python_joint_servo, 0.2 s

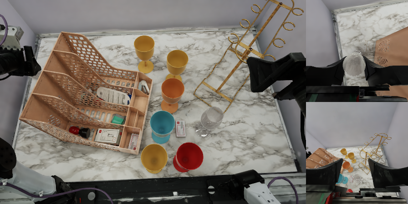R joints 11 46 82 -38 6 9, 243 -268 462, 99 10 -6, 8 -98 -16, 87. L joints 21 103 87 -29 21 21, 459 436 178, 73 -8 -68, -14 -99 -3, 56. Camera 17 -9 797, 40 -1 -92, -5 -100 -1
right.servo_j([0.193, 0.807, 1.429, -0.665, 0.101, 0.160])
right.gripper.move(0.087)
left.servo_j([0.367, 1.803, 1.520, -0.515, 0.362, 0.372])
left.gripper.move(0.056)

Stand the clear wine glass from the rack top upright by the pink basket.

left.servo_j([0.367, 1.816, 1.525, -0.527, 0.359, 0.370])
left.gripper.move(0.015)
